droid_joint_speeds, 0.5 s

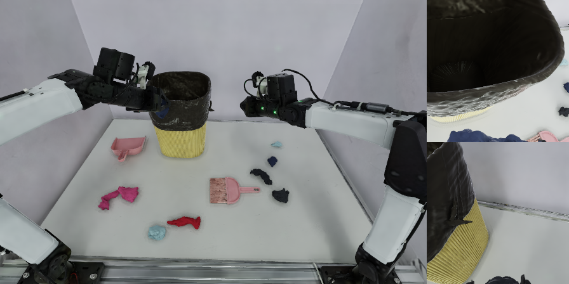R joints 32 104 86 -6 4 14, 477 -112 276, 81 43 -40, 39 -90 -19, 29. L joints -28 87 88 -35 3 -17, 395 177 322, 70 -43 -56, -34 -90 26, 54. Camera -172 11 655, 76 -1 -65, 1 -100 2

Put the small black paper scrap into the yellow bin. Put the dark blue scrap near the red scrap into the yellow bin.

[0.09, 0.22, 0.25, 0.22, -0.03, -0.13, 0.78, 0.08, 0.15, 0.19, 0.22, 0.06, 0.21, 0.50]
